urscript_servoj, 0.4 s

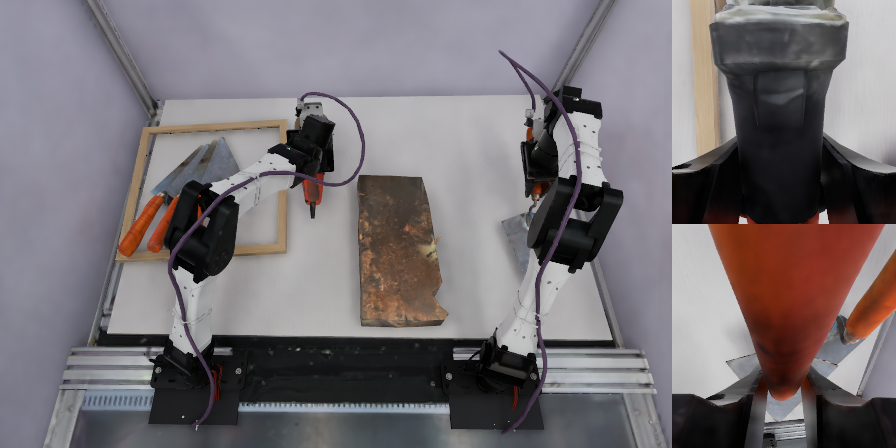R joints -17 125 114 -71 3 -14, 403 -439 101, 11 -9 -99, -4 -100 9, 26. L joints -30 122 93 -17 -24 -23, 503 82 83, 76 4 -65, 5 -100 0, 54. Camera -142 -19 964, 46 4 -88, 2 -100 -3
servoj([-0.2939, 2.1736, 1.9921, -1.2464, 0.0595, -0.2436]) # right
rq_move(181) # right
servoj([-0.5265, 2.1377, 1.6317, -0.2905, -0.4257, -0.3996]) # left
rq_move(97) # left

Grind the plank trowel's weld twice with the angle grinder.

servoj([-0.3006, 2.2040, 2.0133, -1.2491, 0.0908, -0.2567]) # right
rq_move(255) # right
servoj([-0.5275, 2.1295, 1.6219, -0.2476, -0.4243, -0.4023]) # left
rq_move(214) # left
